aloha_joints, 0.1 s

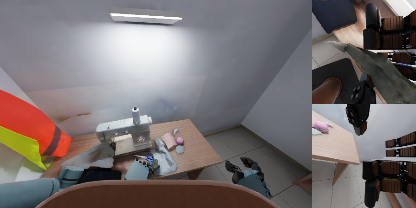R joints 88 -94 34 70 -97 -132 -37, 272 -423 178, 80 0 -60, 2 100 3, 71, tips -75 -65 114, -91 -147 119, -68 -160 116, -14 -82 62, 5 -92 53. L joints -112 -92 14 91 58 -87 106, 270 88 20, -3 21 -98, 100 5 -2, 25, tips -71 81 101, -73 117 109, -48 123 106, -12 81 58, 8 92 54. Torso joints 136. Base. Camera 54 0 711, 84 0 -55, 0 -100 -1
[-1.963, -1.613, 0.242, 1.590, 1.014, -1.515, 1.858, 0.17, -0.071, 0.081, 0.101, -0.073, 0.117, 0.109, -0.048, 0.123, 0.106, -0.012, 0.081, 0.058, 0.008, 0.092, 0.054, 1.540, -1.642, 0.591, 1.220, -1.689, -2.300, -0.650, 0.49, -0.075, -0.065, 0.114, -0.091, -0.147, 0.119, -0.068, -0.160, 0.116, -0.014, -0.082, 0.062, 0.005, -0.092, 0.053, 0.136, 0.000, 0.000, 0.000]

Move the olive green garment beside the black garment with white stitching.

[-1.978, -1.607, 0.237, 1.635, 1.001, -1.530, 1.887, 0.18, -0.071, 0.081, 0.101, -0.073, 0.117, 0.109, -0.048, 0.123, 0.106, -0.012, 0.081, 0.058, 0.008, 0.092, 0.054, 1.540, -1.642, 0.591, 1.220, -1.689, -2.300, -0.650, 0.50, -0.075, -0.065, 0.114, -0.091, -0.146, 0.119, -0.068, -0.159, 0.116, -0.014, -0.082, 0.062, 0.005, -0.092, 0.053, 0.136, 0.000, 0.000, 0.000]
